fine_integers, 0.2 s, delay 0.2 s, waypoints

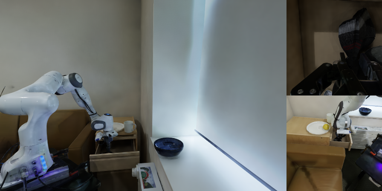R 529 90 73, 0 0 -100, 70 71 0, 32. Camera -199 -850 737, 78 61 -14, 61 -79 0
52927,8994,7260,-11959,-29012,2,3203

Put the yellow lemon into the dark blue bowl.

52954,9003,12972,-11957,-29037,54,5708
